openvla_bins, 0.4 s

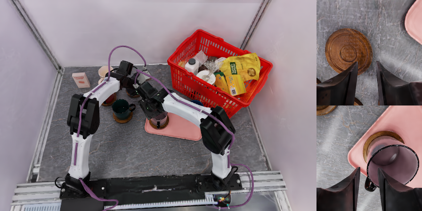R -33 45 971, -23 15 96, 83 -48 27, 30. L -119 -85 1096, 46 6 89, 47 83 -30, 29. Camera 967, 1 -51 -86

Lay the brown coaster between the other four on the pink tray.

132 115 101 131 127 129 91 128 138 144 128 128 128 90
